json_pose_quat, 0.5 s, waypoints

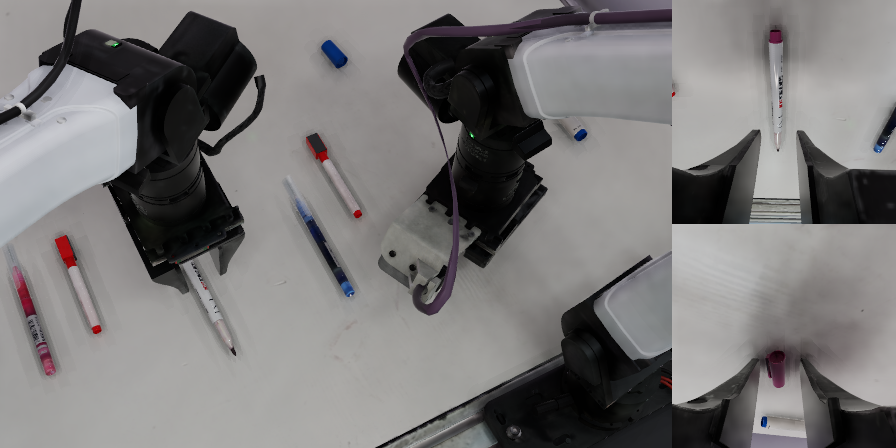R 200 -316 13, 1 0 -100, 91 43 1, 33. L 247 -36 56, 19 0 -98, 5 -100 1, 30. Camera -116 13 703, 46 -23 -86, -45 -89 0
{"right": {"position": [0.200, -0.316, 0.013], "rotation": [0.004, 0.536, 0.844, 0.001], "gripper": 0.033}, "left": {"position": [0.247, -0.036, 0.056], "rotation": [0.004, 0.995, 0.026, 0.098], "gripper": 0.030}}

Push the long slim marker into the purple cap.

{"right": {"position": [0.199, -0.316, 0.011], "rotation": [0.002, 0.534, 0.845, 0.000], "gripper": 0.034}, "left": {"position": [0.244, -0.033, 0.052], "rotation": [-0.006, 0.996, 0.029, 0.088]}}
